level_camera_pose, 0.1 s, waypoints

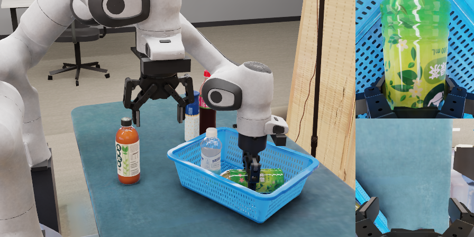R -41 382 902, -2 100 1, -97 -1 -24, 85. L 196 648 1100, 0 100 0, 3 0 -100, 60. Camera 684, 0 38 92, 100 0 0
R490595476498600501403499476085 L549662525500600500503500400060

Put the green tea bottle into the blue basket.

L549661525500600500503500400021
